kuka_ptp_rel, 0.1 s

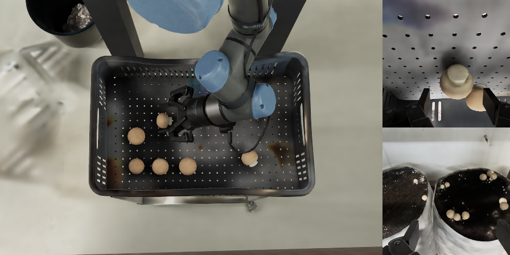R joints -56 -35 -134 -48 64 18, 377 -306 1372, 84 4 -54, 3 -100 -1, 88. L joints 149 -152 -108 -56 68 -22, -375 86 686, 0 76 -65, -100 0 0, 64. Camera -626 -3 1892, 19 1 -98, -1 -100 -1

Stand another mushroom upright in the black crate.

R: GRIP(87.6)
L: PTP_REL {A1 -0.88, A2 1.49, A3 -2.59, A4 5.06, A5 1.21, A6 -2.04}
L: GRIP(64.0)
